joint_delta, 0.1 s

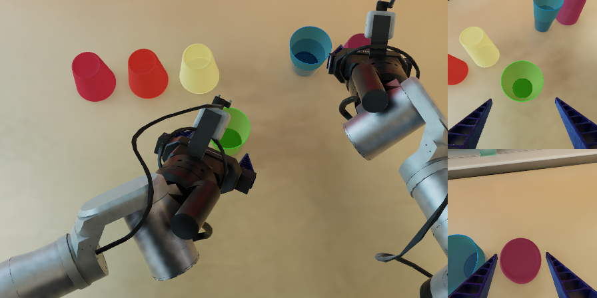R joints -53 -34 40 -47 -23 33 -45, 640 -308 74, 76 -10 -64, -14 -99 -1, 73. L joints -50 27 -58 -95 17 61 42, 467 -36 107, 60 -33 -72, -48 -88 0, 95. Camera 182 -23 1032, 29 -2 -96, -7 -100 0

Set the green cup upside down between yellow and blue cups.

R515486497457513524515499 L498491499524499485504499
